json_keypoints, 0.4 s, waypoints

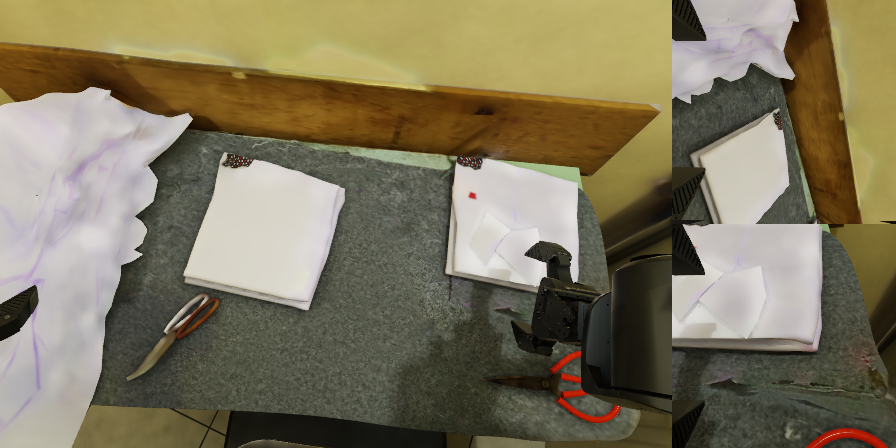R 357 -278 80, 45 -2 -89, -89 6 -45, 108. L 266 442 238, 73 -32 -60, -41 -91 0, 108. Camera 157 12 758, 38 4 -92, 11 -99 0
{"right": {"points": [303.2, -276.2, 187.5, 414.2, -282.0, 109.2, 300.5, -274.5, 51.6]}, "left": {"points": [177.7, 481.0, 310.1, 239.7, 383.9, 237.8, 291.5, 500.7, 238.3]}}

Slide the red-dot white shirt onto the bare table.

{"right": {"points": [303.2, -276.8, 187.1, 414.5, -283.6, 109.4, 300.9, -276.5, 51.2]}}
